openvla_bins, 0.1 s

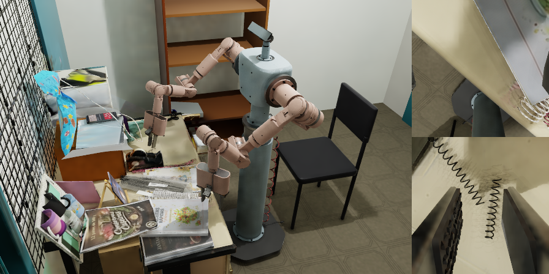R -310 44 2132, -19 91 38, -76 -38 53, 24. L 27 290 1656, -1 84 55, -86 -29 42, 82. Camera 1292, 0 -83 -56

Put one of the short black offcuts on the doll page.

128 131 124 127 111 121 71 128 128 128 128 128 128 255
